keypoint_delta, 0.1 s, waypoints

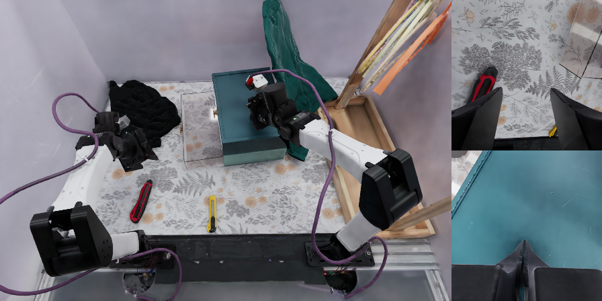R 68 670 541, -45 52 73, 85 -2 53, 0. L -285 732 410, 15 87 46, 87 -33 35, 56. Camera 853, -3 85 52, 100 3 0

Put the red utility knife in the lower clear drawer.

R503515494507523487507523487 L486515449493523463486495501
